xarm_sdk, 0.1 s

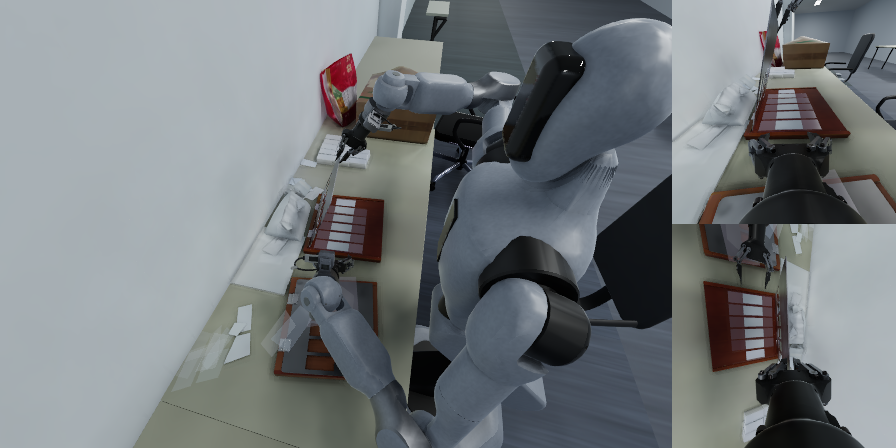R 450 -376 242, 51 5 -86, 85 9 52, 14. L 395 -141 33, 10 -85 -52, -99 -12 0, 90. Camera 224 486 876, 18 -66 -73, -96 -26 0
right.set_servo_cartesian([449.6, -376.1, 242.3, 149.0, 0.3, 96.0])
right.set_gripper_position(135)
left.set_servo_cartesian([394.8, -140.5, 32.8, 179.7, -58.7, -82.7])
left.set_gripper_position(850)

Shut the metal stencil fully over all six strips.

right.set_servo_cartesian([401.0, -374.9, 225.7, 144.4, 0.1, 96.5])
right.set_gripper_position(100)
left.set_servo_cartesian([395.0, -140.4, 32.9, 179.5, -58.8, -82.5])
